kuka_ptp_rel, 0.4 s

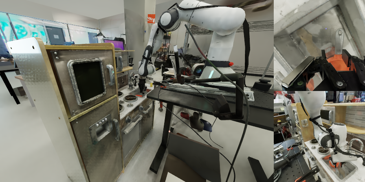R joints 3 66 -5 -102 9 168 -73, 571 -35 -12, 1 -4 -100, -90 43 -2, 42. Camera 41 832 428, 53 -76 -38, -82 -57 0

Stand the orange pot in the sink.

PTP_REL {A1 -0.17, A2 -15.43, A3 -0.13, A4 -11.19, A5 1.50, A6 -3.45, A7 1.12}
GRIP(66.1)
